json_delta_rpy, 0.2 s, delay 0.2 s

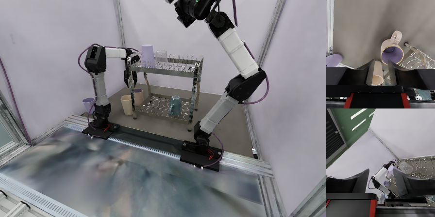R 125 -100 631, 81 55 22, 52 -47 -71, 80. L 334 284 158, 30 19 -94, 51 -86 -2, 43. Camera -578 -304 584, 81 29 -51, 34 -94 0

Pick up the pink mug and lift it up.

{"left": {"position": {"x": 0.3, "y": 0.5, "z": 0.1}, "grip": 0.46}}
